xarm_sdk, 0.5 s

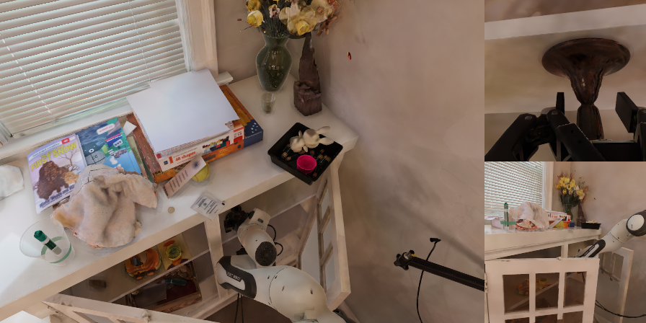R 751 -401 50, 70 -31 -64, 40 92 0, 56. Camera 307 4 1153, 45 -43 -78, -69 -72 1
arm.set_servo_cartesian([750.9, -401.0, 50.1, -179.7, 49.9, 156.7])
arm.set_gripper_position(538)

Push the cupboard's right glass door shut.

arm.set_servo_cartesian([751.5, -401.2, 51.8, -179.7, 49.9, 156.7])
arm.set_gripper_position(536)
